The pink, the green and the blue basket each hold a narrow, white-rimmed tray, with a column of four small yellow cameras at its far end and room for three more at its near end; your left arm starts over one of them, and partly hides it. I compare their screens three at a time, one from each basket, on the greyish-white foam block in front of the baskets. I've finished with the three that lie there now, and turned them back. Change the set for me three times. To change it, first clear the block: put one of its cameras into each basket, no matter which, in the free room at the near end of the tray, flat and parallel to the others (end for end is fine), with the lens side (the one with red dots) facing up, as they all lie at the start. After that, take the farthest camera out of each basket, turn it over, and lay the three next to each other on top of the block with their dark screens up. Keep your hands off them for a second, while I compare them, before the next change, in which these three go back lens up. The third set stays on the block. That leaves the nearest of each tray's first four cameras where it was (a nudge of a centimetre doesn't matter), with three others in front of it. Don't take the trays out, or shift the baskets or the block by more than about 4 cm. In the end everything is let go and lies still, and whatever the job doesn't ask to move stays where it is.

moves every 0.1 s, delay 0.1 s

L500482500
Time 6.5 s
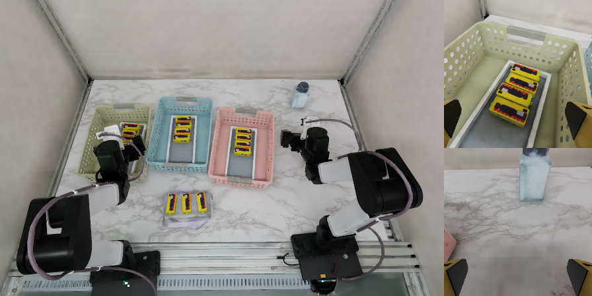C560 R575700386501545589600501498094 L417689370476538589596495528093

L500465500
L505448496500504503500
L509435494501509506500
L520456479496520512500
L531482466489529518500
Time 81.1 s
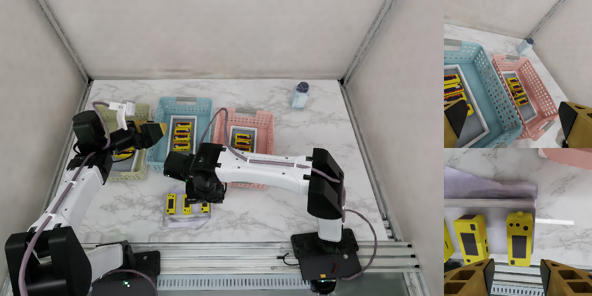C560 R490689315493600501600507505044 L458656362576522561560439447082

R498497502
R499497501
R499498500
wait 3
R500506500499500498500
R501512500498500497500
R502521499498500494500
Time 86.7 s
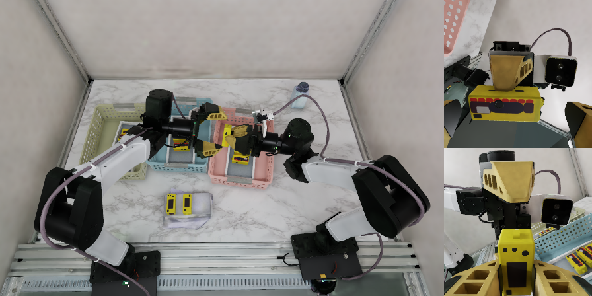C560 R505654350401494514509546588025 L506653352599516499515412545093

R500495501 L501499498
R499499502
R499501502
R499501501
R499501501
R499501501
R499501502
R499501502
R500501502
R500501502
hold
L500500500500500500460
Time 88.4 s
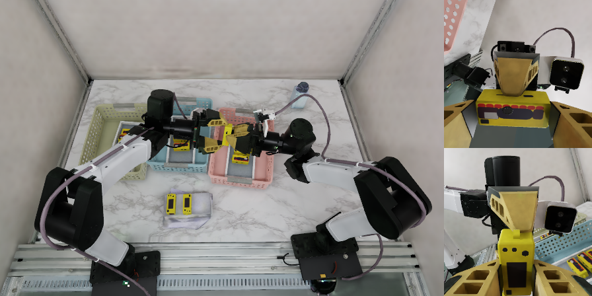C560 R505652350401492513508544589025 L507653351599516498515412545060

R499500501500500500527
R499500501500500500527
R500501501499500500518
R500504500
R500504500
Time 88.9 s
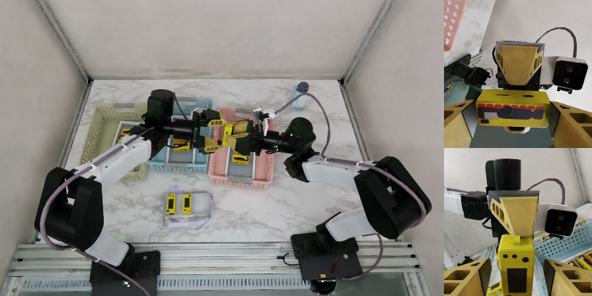C560 R505651350401492513508544589050 L507653351599516498515411544060

R500503499
R515504498 L485498500
R529505495 L471496500
R525509489496502495494 L461498500502500505490
R513509478494502491494 L455498500505500509490
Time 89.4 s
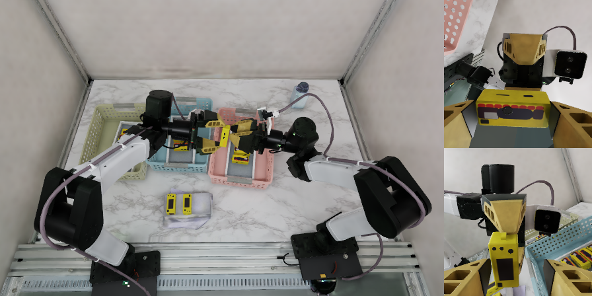C560 R510653353402493518513546588049 L503654351598517498516412545060

R490513466487504482500 L445504497511503520490
R476528463479509472500 L435517493513505530490
R467543465470516462500 L419536492513505541490
R468550470466522455500 L406555490512504551490
R473558472464527450500 L398561486511505556490
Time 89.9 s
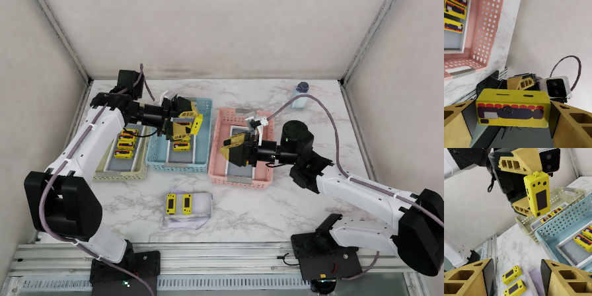C560 R500652338403515520525556579045 L481650358591542508539411523060

R480563473463529447500 L399557483511506557490
R484568474463531445500 L400551486512507557490
R490565471464531445500 L398545491515506557490
R494558467466530447500 L396538494517505556490
R498550464468528448500 L396535495518504556490
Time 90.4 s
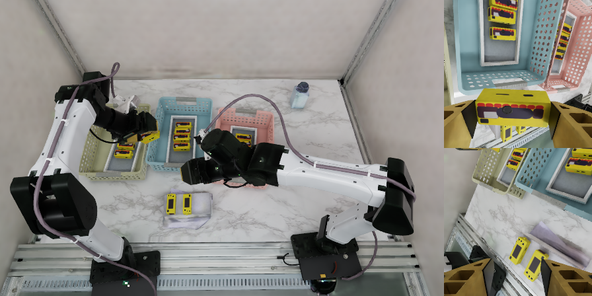C560 R478666325435573521573554541045 L445667358548585521587450505060

R507550467472524452500 L405533502517504550490
R515551469475520456500 L414533507515503545490
R529555475481514461500 L435541509505503532490
R532554480486509466500 L453549508497502521490
R532538482490505475500 L470556506489501511490
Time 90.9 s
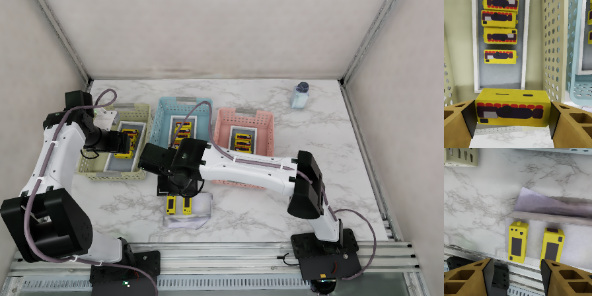C560 R468683318476597508597523508045 L417681357505594533600497493060

R526520484492502483500 L481569501482499504490
R521506486494501489500 L487557495484498502490
R517502487495500491500 L489538492489497502490
R517503487495499492500 L490518492495497503490
R517504487495499492500 L490512493497497503490
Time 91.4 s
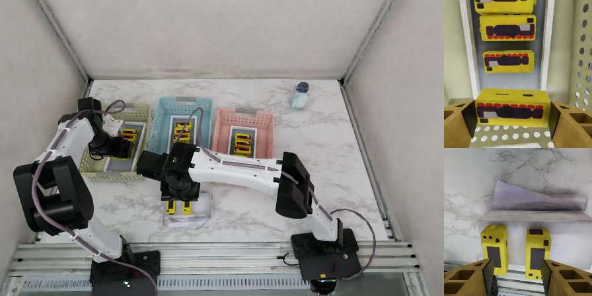C560 R471689317488599505599512504045 L414697360503598521600499490060

R516505488496499492500 L491513491496497502490
R513505491497499493500 L491513491496497502490
R510504494498500495500 L492513490495497502490
R506504498498500497500 L491513490495497502490
R503503500 L493512490495497502490
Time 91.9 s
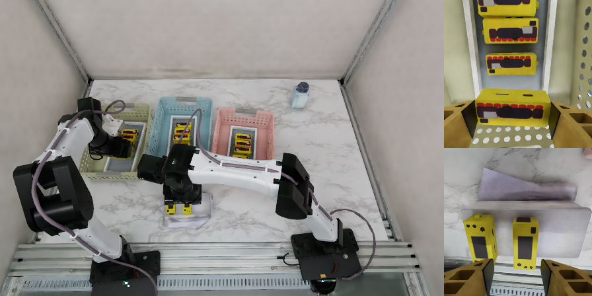C560 R475690314493600501600507504045 L413698360502598521600500491060

R502503501 L495510492496498501490
R501502501 L498506496
R501502502 L499502499
R501502502
R501502502
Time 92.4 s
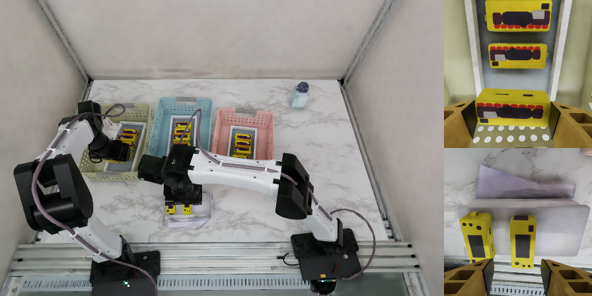C560 R475690314494600500600506504045 L412700358500598517600502492060

R501502501
hold
hold
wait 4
R501500502 L500502504499498500490
R504500502 L499505507497496500490
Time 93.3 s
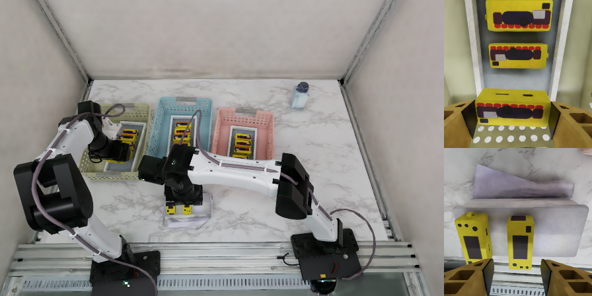C560 R476691313495600500600505504045 L412701358500599517600501492060

R503499502 L499504507498496500490
R499494503 L499497507
R495489504502500504500 L500491506
R495489504502500504500 L501490506
R495489504502500504500 L501490506
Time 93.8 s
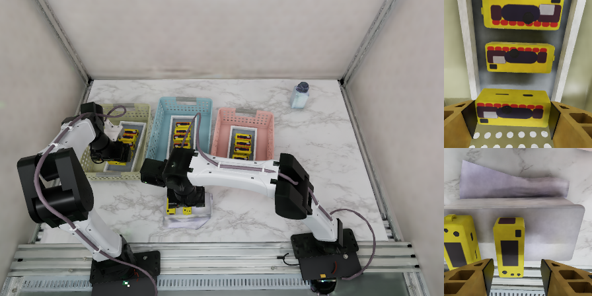C560 R478693313499600499600501504045 L411704358500599513600500495060

R495489504502500504500 L500490506
R495489504502500504500 L500491505
R495489504502500504500 L500494503
R495489504502500504500 L501496501
R495489504501500504500 L501497500
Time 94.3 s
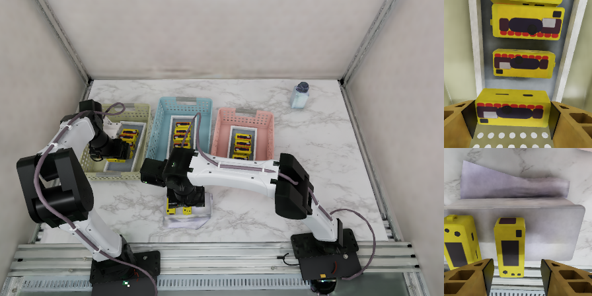C560 R478693313498600499600502504045 L410702360499599515600501497060

R497491503501500503500 L501497500
R498493502 L501497500
R500495500 L501497500
R500496500 L501497500
R500497500 L501498500
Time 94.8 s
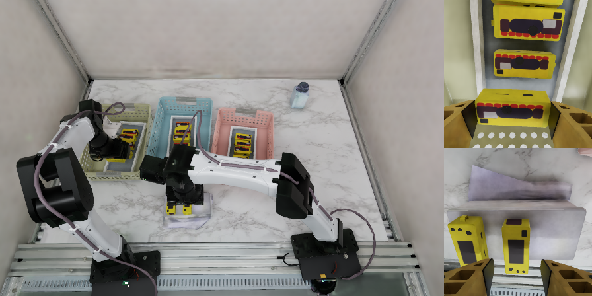C560 R477691314495600500600505504045 L410702360499599515600501497060

L501498499
L501498499
hold
hold
hold
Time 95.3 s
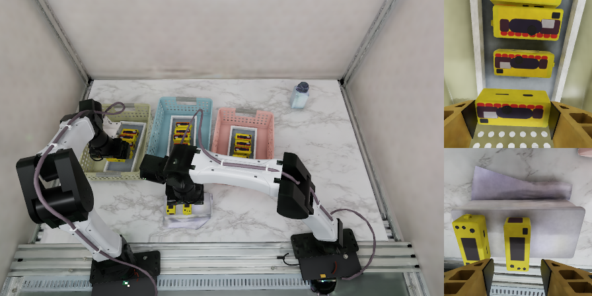C560 R476690314495600500600505504045 L411702360499599516600502497060

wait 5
R501508499500499498500 L501507498498501499490
R502515500499499496500 L502514496496501499490
R502521500499500494500 L503522494493502498490
R502528500498500492500 L504531492490502497490
R502527500498500492500 L504532492490502497490
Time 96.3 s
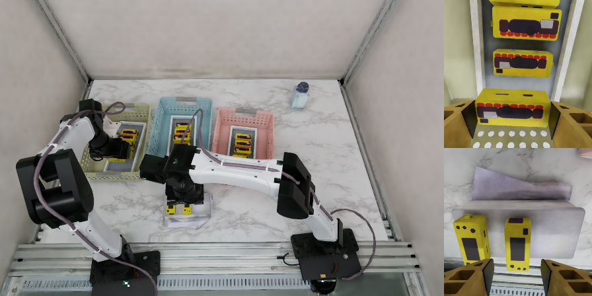C560 R476690314495600501600505505045 L411702360499599515600501496060

R503526499498500492500 L504530492491502497490
R505523499498500493500 L503522493493502498490
R505519499498500494500 L503518494495502498490
R505519499498500494500 L503518494495502499490
R505519499499500494500 L503518494495502499490
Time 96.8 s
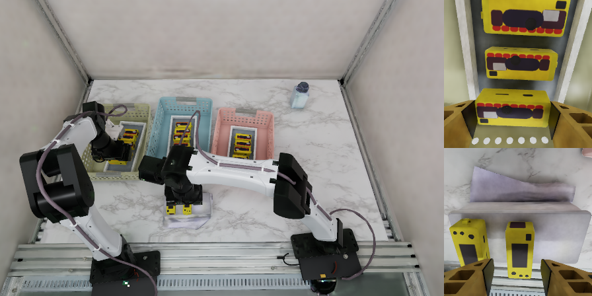C560 R476693314496600500600504505045 L411706359500599511600500496060

R505518499499500494500 L503518499496502499490
R505513499499500495500 L503518503498503499490
R504507499499500497473 L502516509501503500490
R503503499499500498473 L502512515504503501490
R503503499499500499486 L502511516505503501490
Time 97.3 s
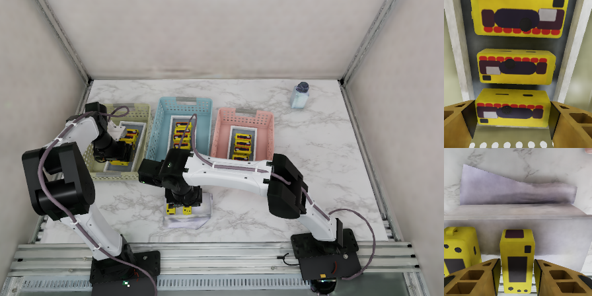C560 R476697314500600499600500505029 L412707360500599511600500495060

R503502499500500499494 L501512515504503501490
R503484499501500504494 L500512510502502501490
R503465499502500509494 L500513506
R505446502505499516504 L500512504
R505427506508497523500 L500512503
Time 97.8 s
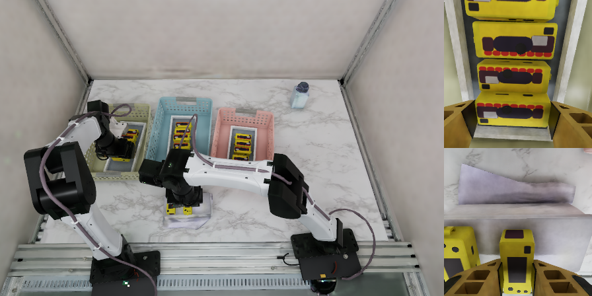C560 R478695314500600499600500505025 L413707363500599516600502493060

R507424516515493533500 L499512502
R507432527521489539500 L499512502
R511445537527484543500 L499510501499501500514
R504449546532481549500 L500507500499501500513
R499446551536478553500 L500504499500501500509
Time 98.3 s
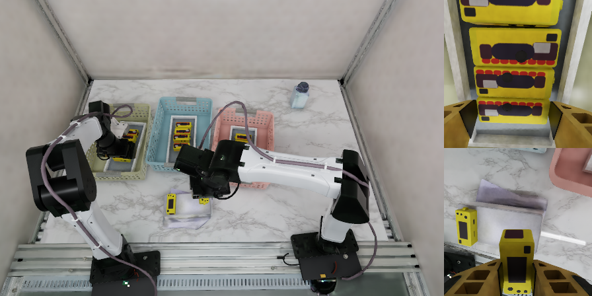C560 R491680319472595512595525518025 L413709364500599515600502493067

R494437552540476557500 L500503498
R491427549542473560500 L500483499505500501500
R491421544543470561500 L499462502511500502500
R493415540546468561500 L498433505520500504500
R497409535549466561500 L497407509528500506500
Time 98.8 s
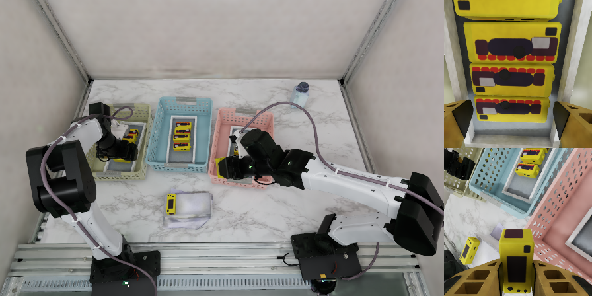C560 R503678339429563530569555547025 L413708364499598518600502492072

R500407525549467558490 L506405509526498501500
R505409519549468555504 L515419505519497495500
R505422508543473544500 L537443501504495481522
R506432498537477535500 L557455499495494467521
R506439488531482527500 L577459495488492455511
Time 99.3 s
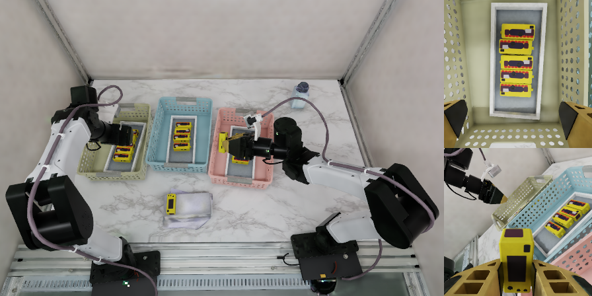C560 R504667354405517527532560573025 L417680367500591541600503494087

R502445481525486520500 L588467490481491447500
R500453478520489514500 L595471484476491442500
R500463481515491510500 L598467482474490439500
R500470484512493508500 L599460483474490438500
R501472486511494508500 L598454487475490437500
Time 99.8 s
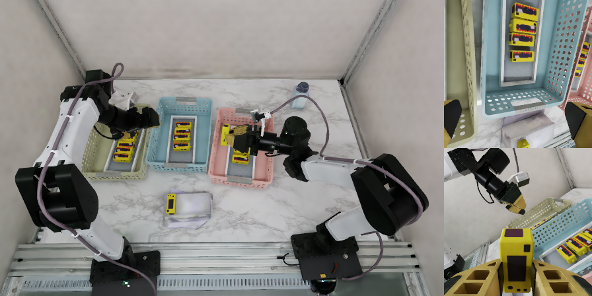C560 R505659354402500519517552584025 L447671367548584525585449507093

R501474488510496507500 L597450490475490437500
R502478491509497506500 L594451493475491437500
R502482494508499505500 L585450493479493444500
R501486496506499503500 L575439494486495449500
R501493499503500502500 L564433491494501461500
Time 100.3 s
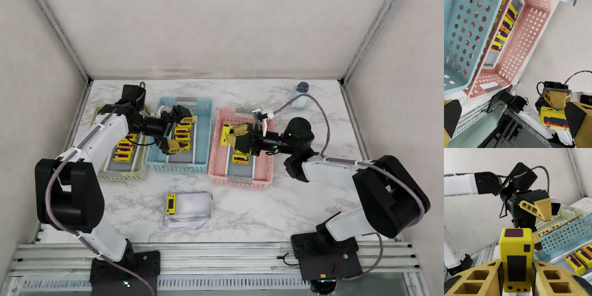C560 R505653351401494514510546588025 L482669362588545512536417543093

R500498500 L557436486499506469500
L540445486502508478500
R500502502 L520454490504506485500
R500503502 L505462494505504490500
R499503502 L499469495504502493500
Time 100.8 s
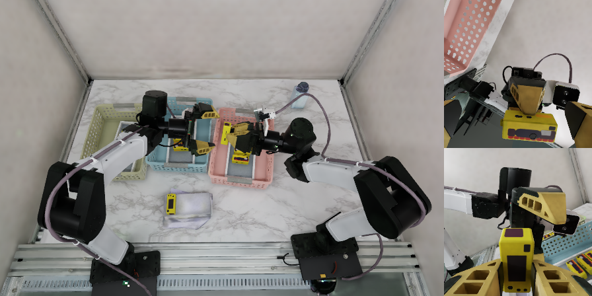C560 R505652351401491514509544589025 L500660359597522508515414549093

R499503502 L498474493504503495500
R499503501 L498475492504503495500
R499503501 L498476491504503495500
R500503501 L499478492504503496500
R500503501 L508485486503505497500
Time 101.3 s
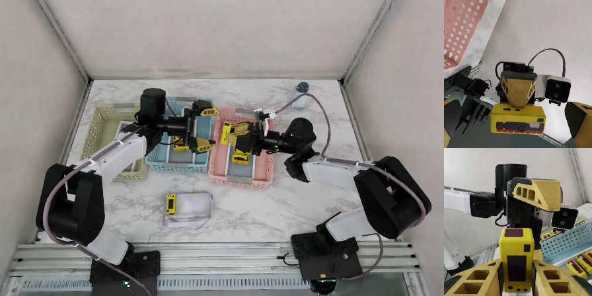C560 R505652351401491514509544589025 L501655358598518508512413547093

R499503501 L517494481501508499500
R499503501 L520499480500508500500
R499503501 L520500480500508500500
R500503501 L512500487500505500500
R500503501 L505500493
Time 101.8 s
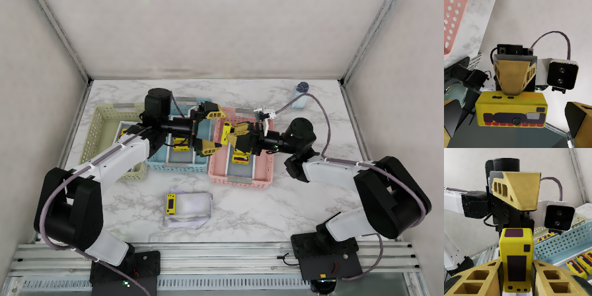C560 R505652351401491514509544589025 L505652352599516500514411544093

R499502501 L502501497
R499502501 L502501497
R500502501 L502501497
L502501497
L502501497
L501501498
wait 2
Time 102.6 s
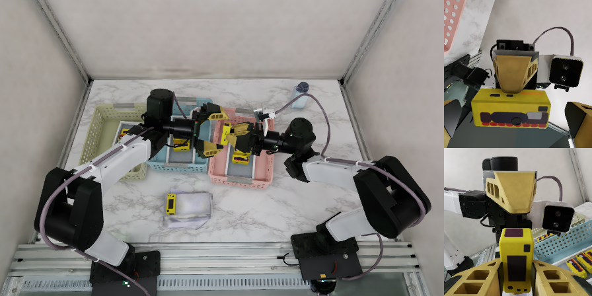C560 R505652351401492514509545589025 L506652351599516499515411544093

hold
hold
L500501499500500500460
L500501499500500500460
L500500500500500500478
L500499500500500500492
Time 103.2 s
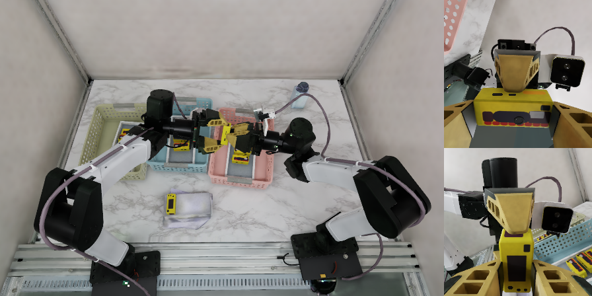C560 R505652351401492514509545589025 L506652351599516499515412544060

L500499500500500500492
L500499500500500500492
R500500500501500500527
R499500500500500500527
R500500500500500500516
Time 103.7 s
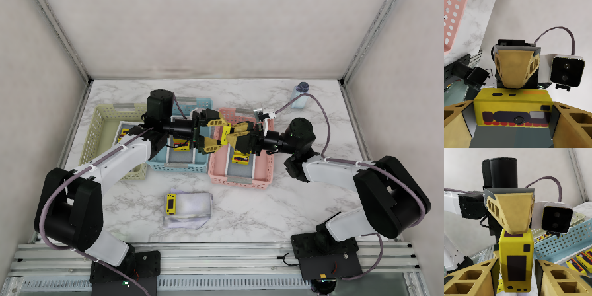C560 R505652351401492514509545589042 L506652351599516499515412544060

hold
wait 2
R514501498 L486498501
R528502496 L472496501
R536503502497505497500 L467499502503501506490
R535497505496508496500 L467502507505500511490
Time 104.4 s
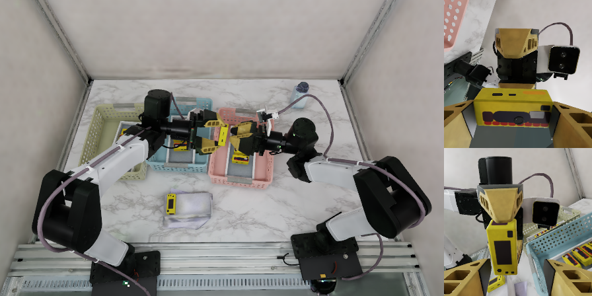C560 R510655352402494516512547587050 L503652350599516498516412544060

R537494518490515491500 L470512510511501522490
R542502532483523486500 L469527511513502532490
R542507539480526484500 L462549517514500544490
R538508540480526484500 L455564518514499553490
R526511526485518488500 L450568517515499558490
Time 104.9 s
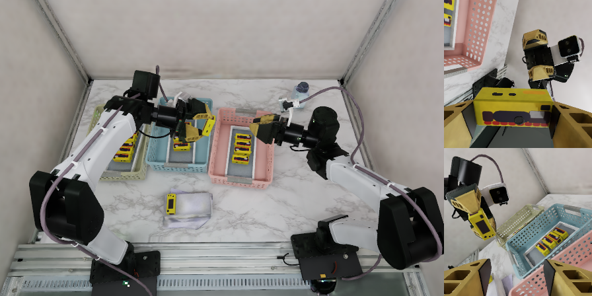C560 R525653362408509538536557574050 L493650356591542505540411523060

R516510514491511491500 L446565519517499560490
R509504504497506495500 L444561522519499561490
R505495503501504497500 L445558525519499561490
R504488503504503499500 L448553525518499556490
R503485503506502499500 L449550525516499552490
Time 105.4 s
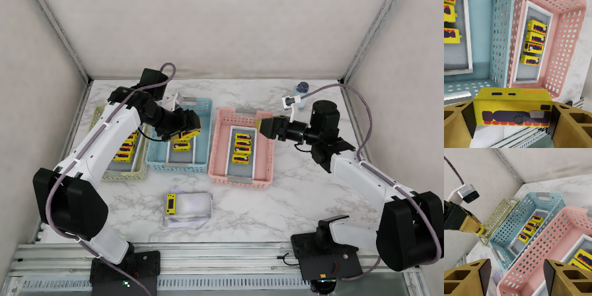C560 R530659366414524546549564560050 L478667362548585523587450503060

R502485502506501500500 L457559521507499542490
R502487502505501500500 L465563520500499534490
R501492501503501500500 L475571517492498525490
R501497501 L482579512486498520490
L486563506488498515490
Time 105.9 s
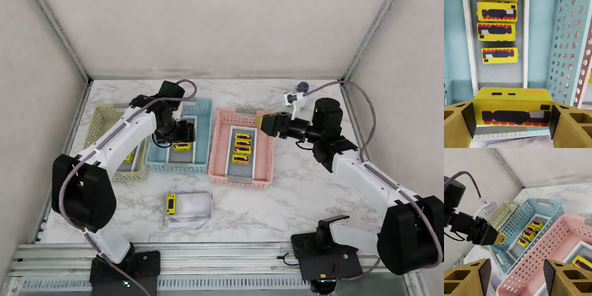C560 R530656367415522548550560562050 L469686366513596525599487499060

L489545504492499511490
L490524503497499508490
L491517503498499507490
L490517502498499507490
L490517501498499507490
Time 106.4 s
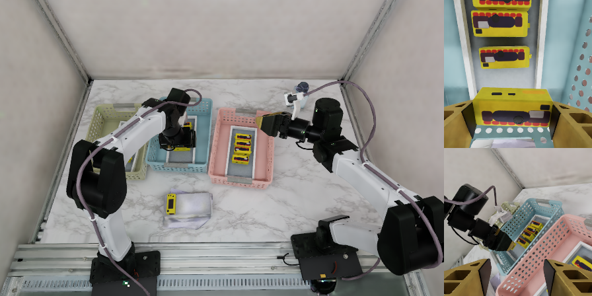C560 R530655367415522548550560562050 L468696367508598518600492499060

L490517501497499507490
L490517501497499508490
L491516500497499507490
L494510500498499505490
L497503500
hold
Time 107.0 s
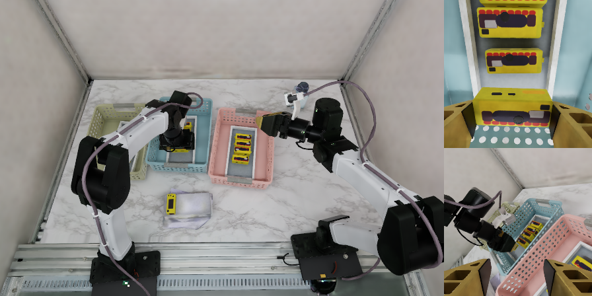C560 R530655367415522548550560562050 L466700367502599516600498500060

hold
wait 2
L500506497498500500490
L500513496497500501490
L501521494495500502490
L501527492494501503490
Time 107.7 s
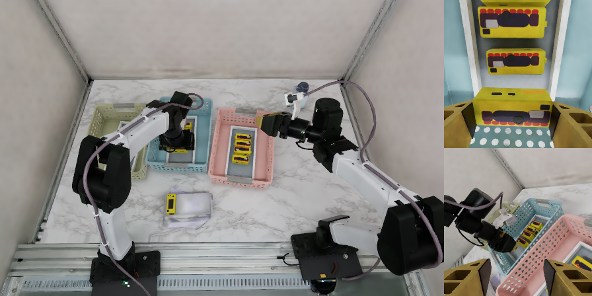C560 R530655367415522548550560562050 L466702367500599515600500500060

L501527492494500504490
L500524493495500503490
L499514497498499502490
L499507499
L499503500
